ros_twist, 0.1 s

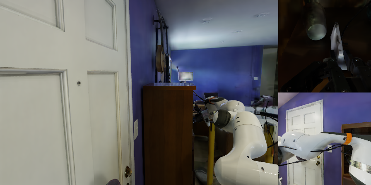R 697 396 -342, -27 88 -39, 96 29 -1, 22. Camera -619 115 106, 87 47 -13, 47 -88 -3

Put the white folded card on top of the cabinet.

twist: {linear: {x: 0.002, y: 0.002, z: 0.004}, angular: {x: 0.00, y: 0.00, z: 0.00}}
gripper: {position: 0.000}
